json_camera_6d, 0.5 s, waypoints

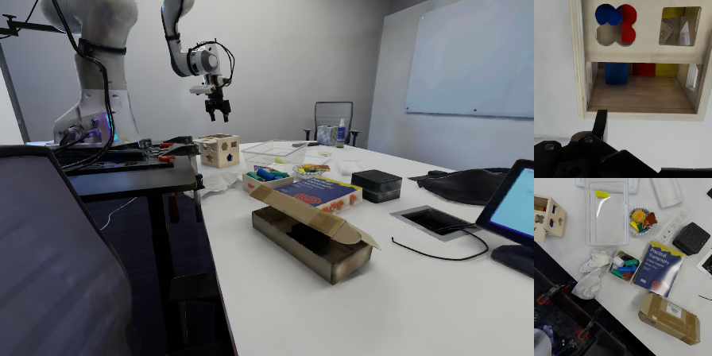R -235 -280 1200, 8 91 41, -81 -18 56, 87. Camera 315, 0 -95 -31
{"arm": {"position": [-0.235, -0.280, 1.200], "rotation": [-0.583, 0.377, -0.720, -0.809, -0.185, 0.558], "gripper": 0.087}}

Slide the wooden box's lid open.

{"arm": {"position": [-0.225, -0.233, 1.215], "rotation": [-0.583, 0.377, -0.720, -0.809, -0.185, 0.559], "gripper": 0.037}}
